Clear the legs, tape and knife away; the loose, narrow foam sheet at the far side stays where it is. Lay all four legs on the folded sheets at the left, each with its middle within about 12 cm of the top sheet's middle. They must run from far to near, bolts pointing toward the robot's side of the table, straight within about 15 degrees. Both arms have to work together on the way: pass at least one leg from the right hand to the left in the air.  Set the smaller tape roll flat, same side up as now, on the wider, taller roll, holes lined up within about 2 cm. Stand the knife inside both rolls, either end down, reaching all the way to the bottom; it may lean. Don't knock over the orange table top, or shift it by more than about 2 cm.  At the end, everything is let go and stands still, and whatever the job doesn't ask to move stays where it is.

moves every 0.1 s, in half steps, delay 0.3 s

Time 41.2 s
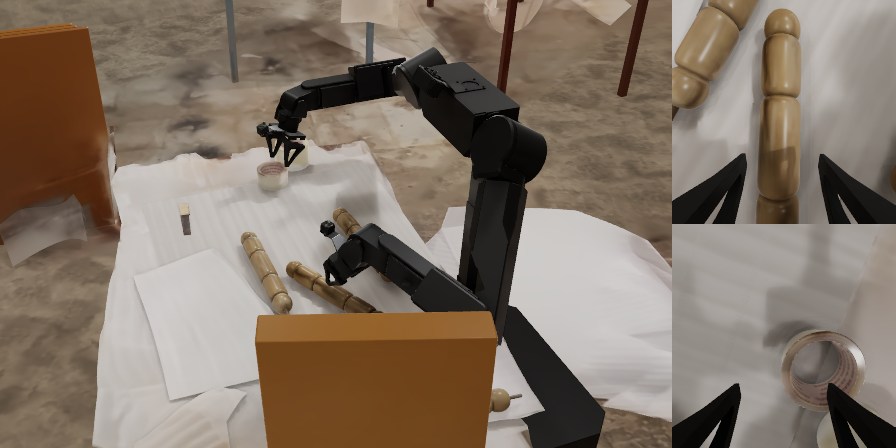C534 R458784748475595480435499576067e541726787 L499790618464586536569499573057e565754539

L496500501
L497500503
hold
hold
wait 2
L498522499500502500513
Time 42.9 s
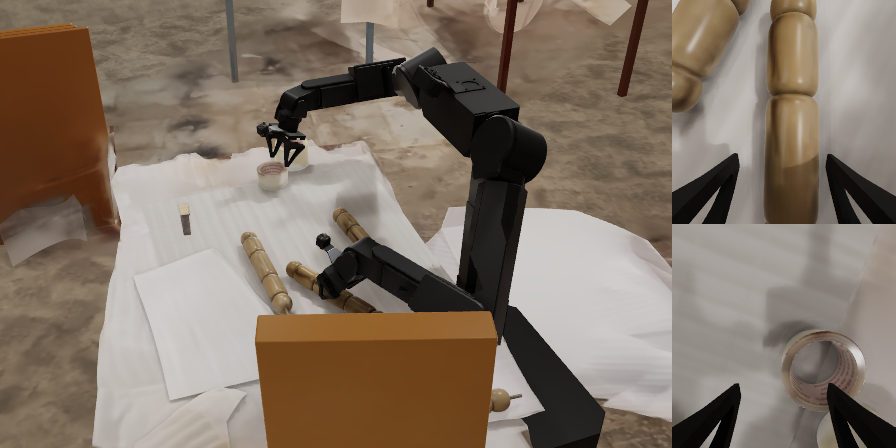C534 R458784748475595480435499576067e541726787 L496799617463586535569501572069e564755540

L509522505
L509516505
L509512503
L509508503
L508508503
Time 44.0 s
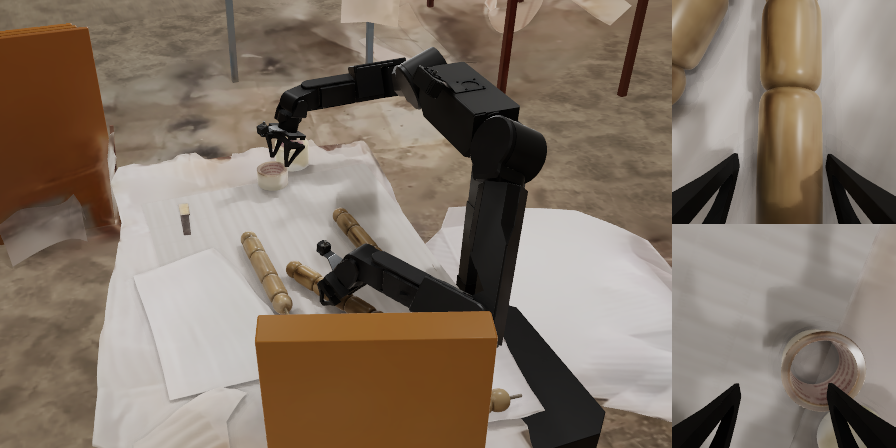C534 R458784748475595480435499576067e541726787 L497804618464586535569500572069e565757541

L502500501500500500460
L502500501500502500460
L500500500500500500460
L499500497500500500460
L500500500500500500460
L499500497500500500460
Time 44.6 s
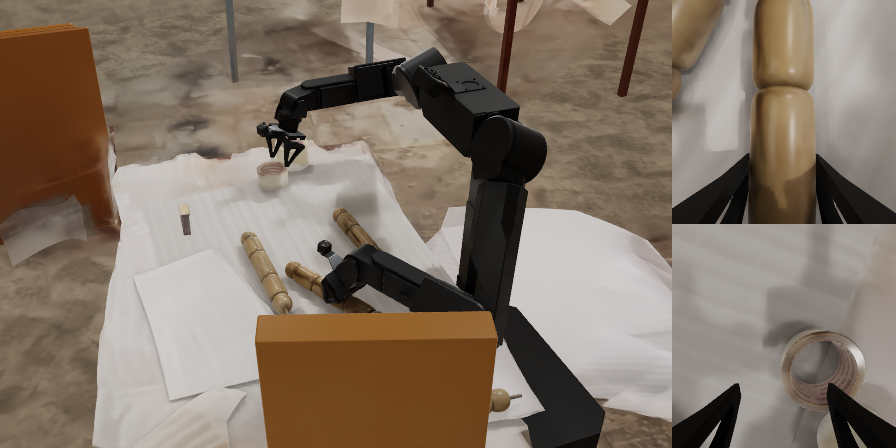C534 R458784748475595480435499576067e541726787 L497804618464586535570500572048e565757541

L503456492500498500490
L505410487500496500490
L523396466503488503490
L520392431502476513490
L533428418499474508490
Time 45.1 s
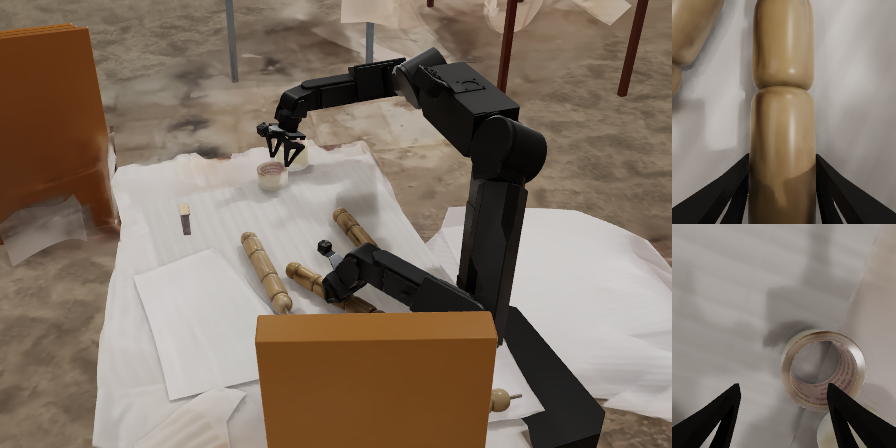C534 R458784748475595480435499576067e541726787 L498803618465587534569499572048e565757541

L542456436502480505490
L544472448504482501490
L523472466502490505490
L519474460502488507490e550482486
L526478450502482505490e561478484
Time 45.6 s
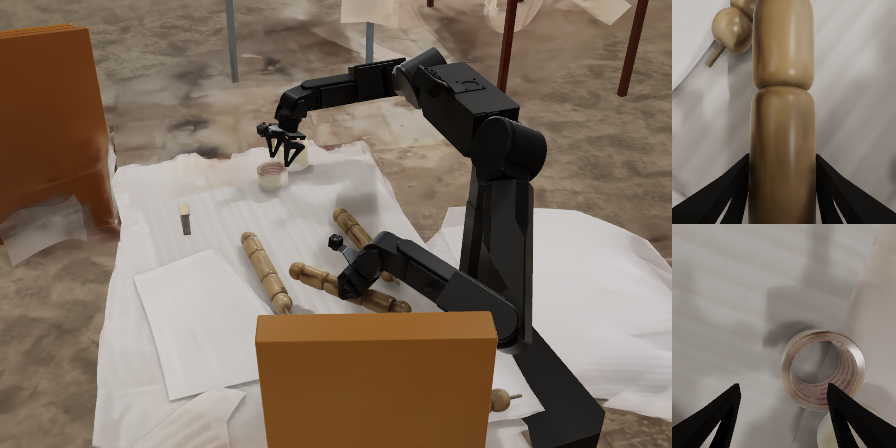C534 R458784748475595480435499576067e541726787 L506788602459588526553500585048e578748532

L536478441503478503490
L527484454499486502490
L521480459499486504490
L525480454501482504490
L536480441501480504490
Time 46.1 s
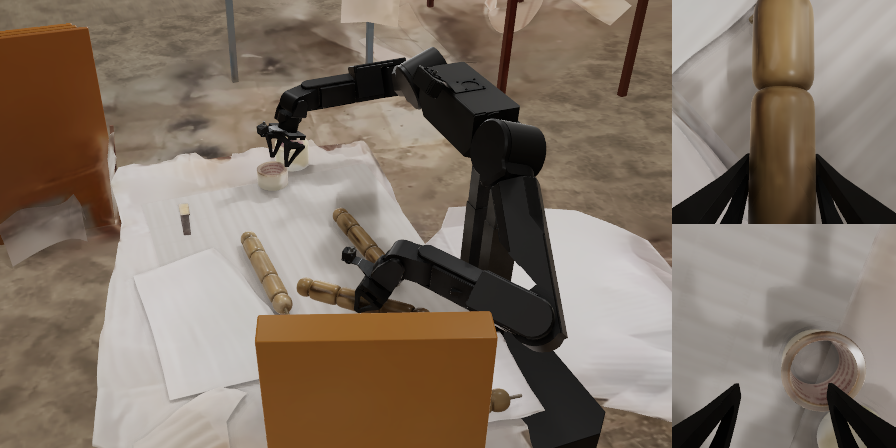C534 R458784748475595480435499576067e541726787 L513787589456588520540499592048e592742527

L525486454499488502490
L521482459499488502490
L524482451501482504490
L532480435498478506490
L528486453497488501490
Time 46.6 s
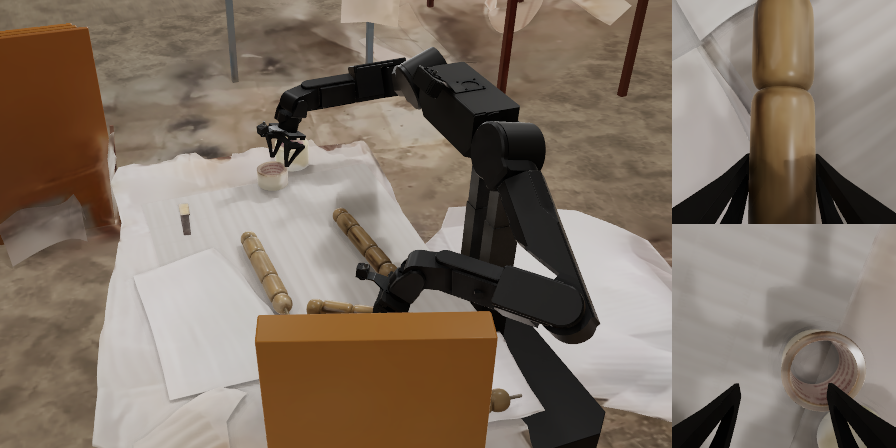C534 R458784748475595480435499576067e541726787 L520787577454588513525499597048e603732524

L520484461497488501490
L523484453501482504490e532450494
L531482437499480504490
L525488454496488501490
L517490453495488502490
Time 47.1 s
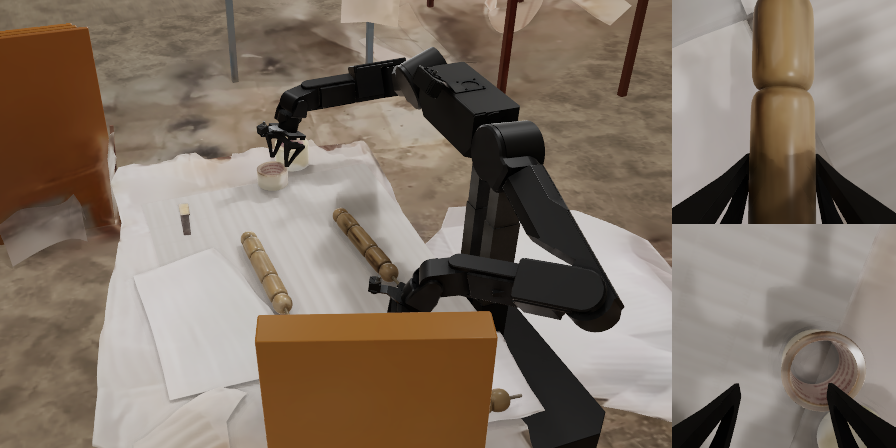C534 R458784748475595480435499576067e541726787 L526786565451587506509499600048e610721521

L518492445498482506490
L536500428497478497490
L522496444494486498490
L512502449495488502490
L518514449499484504490
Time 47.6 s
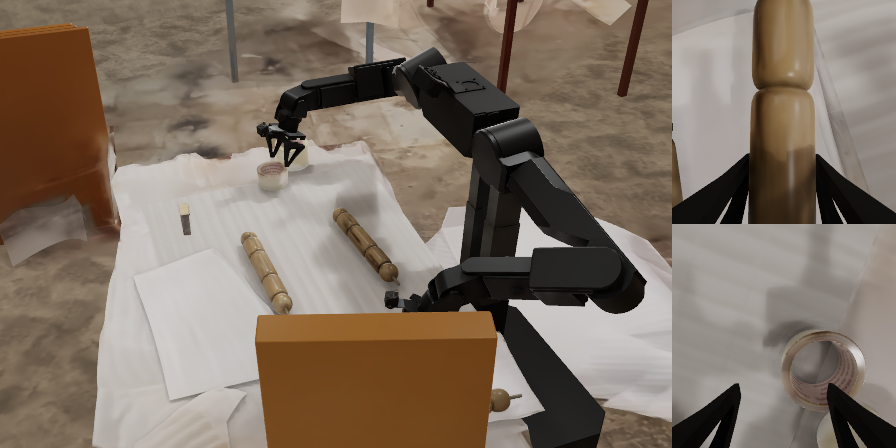C534 R458784748475595480435499576067e541726787 L534786553450587499494497600048e615708520

L531522437496482499490
L518512445494486498490
L507518469496494499490
L499524485
L501530492501496503490
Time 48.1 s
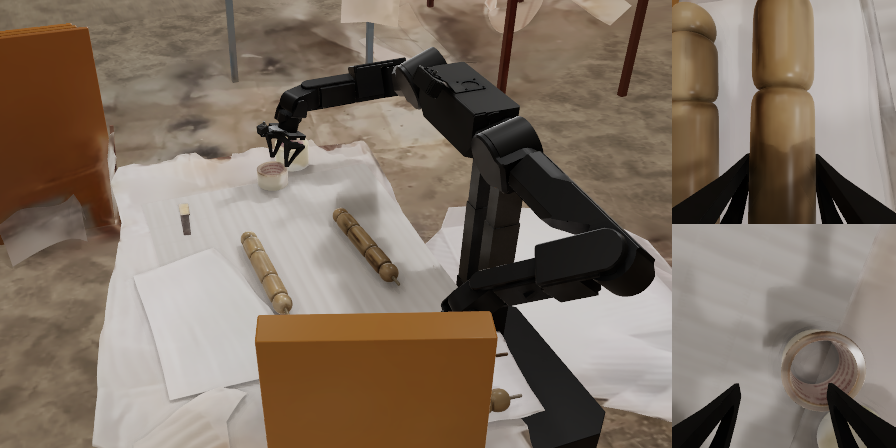C534 R458784748475595480435499576067e541726787 L541791541451587491479498598048e614699519

L501528492
L501522496
L498514495
L497512497499498502490
L497512497
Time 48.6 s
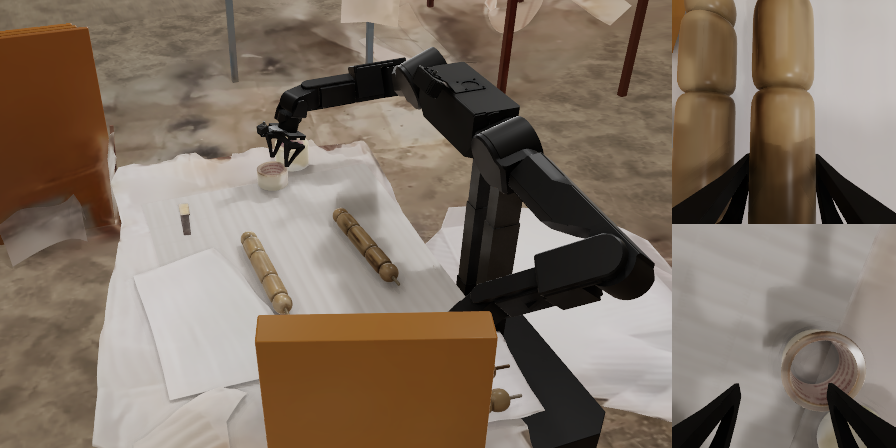C534 R458784748475595480435499576067e541726787 L542796537451587489476499597048e615702520

L497512497
L496510494
L494504498
L494500500
L493496502
